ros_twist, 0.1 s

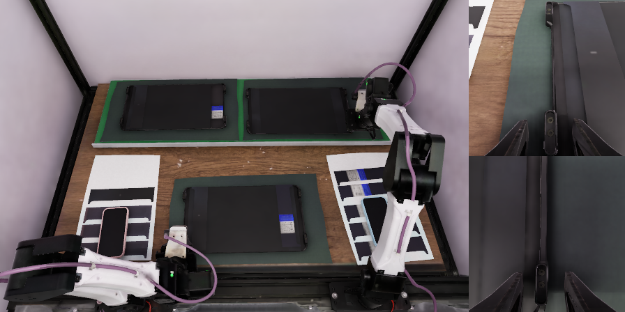R 531 -362 54, 49 0 -87, -1 -100 0, 31. L 146 193 25, 82 1 -57, 0 -100 -1, 32. Camera -161 38 953, 54 0 -84, -2 -100 -1

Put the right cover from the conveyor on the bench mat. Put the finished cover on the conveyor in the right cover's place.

right_twist: {linear: {x: 0.000, y: 0.000, z: 0.000}, angular: {x: 0.00, y: 0.00, z: 0.00}}
right_gripper: {position: 0.000}
left_twist: {linear: {x: 0.000, y: 0.000, z: 0.000}, angular: {x: 0.03, y: 0.00, z: 0.00}}
left_gripper: {position: 0.000}
